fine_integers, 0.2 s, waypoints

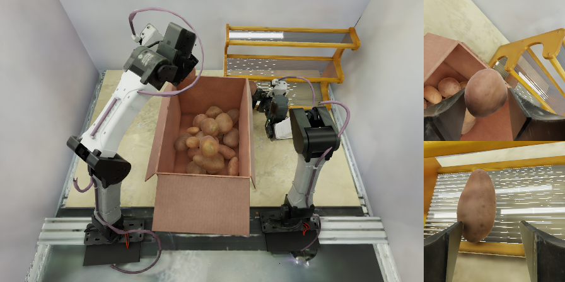R 515 -279 71, 98 5 -19, 1 -98 -19, 73. L 428 34 345, 83 6 -55, 42 -71 56, 49. Camera -122 -17 859, 48 -4 -88, -6 -100 1
51541,-27851,7102,-23055,1673,-18842,7283,42822,3439,34492,23198,9966,12791,4936

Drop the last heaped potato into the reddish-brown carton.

53796,-25509,6406,-23246,1721,-19217,7218,41432,-567,24628,25760,9010,14072,671
